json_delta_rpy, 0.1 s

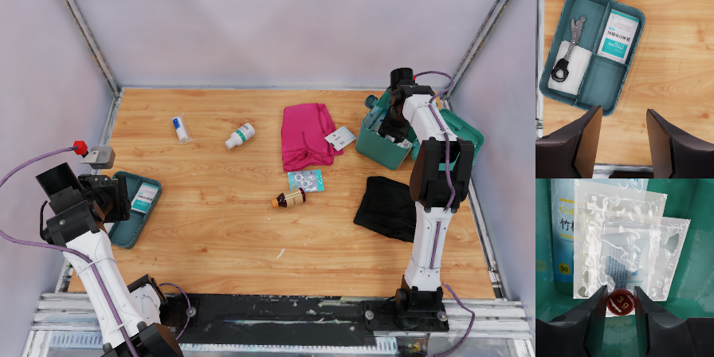R 501 -329 68, 35 -20 -92, -48 -88 1, 25. L 204 381 208, 71 3 -70, 3 -100 -1, 43. Camera -170 18 979, 50 2 -87, 2 -100 -1

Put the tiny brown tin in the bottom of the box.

{"right": {"position": {"x": -0.4, "y": 0.0, "z": -0.2}, "grip": 0.00}, "left": {"grip": 0.50}}
